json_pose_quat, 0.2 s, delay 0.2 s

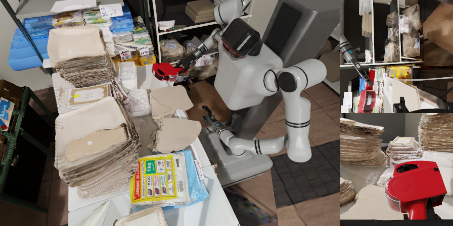R 153 -386 164, 84 12 -53, 15 -99 1, 50. L 118 -34 120, 0 -93 -37, 0 37 -93, 65. Camera 503 510 957, -19 -57 -80, -95 31 0
{"right": {"position": [0.153, -0.386, 0.164], "rotation": [0.031, -0.872, -0.070, -0.483], "gripper": 0.050}, "left": {"position": [0.118, -0.034, 0.120], "rotation": [0.001, -0.001, 0.829, -0.560], "gripper": 0.065}}

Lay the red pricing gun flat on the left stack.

{"right": {"position": [0.144, -0.381, 0.166], "rotation": [0.045, -0.875, -0.079, -0.476], "gripper": 0.009}, "left": {"rotation": [0.001, -0.001, 0.828, -0.560], "gripper": 0.066}}
